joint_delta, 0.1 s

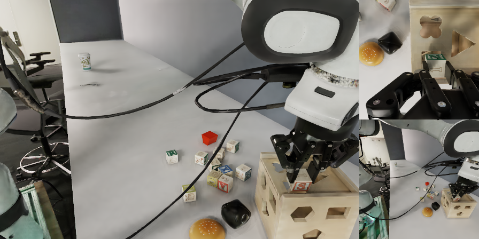R joints -42 17 -3 -99 14 115 77, 483 -416 165, 12 16 -98, 79 -61 0, 30. Camera 110 -574 458, 52 73 -45, 81 -59 -4

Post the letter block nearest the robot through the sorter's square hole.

R501489501474502528494471
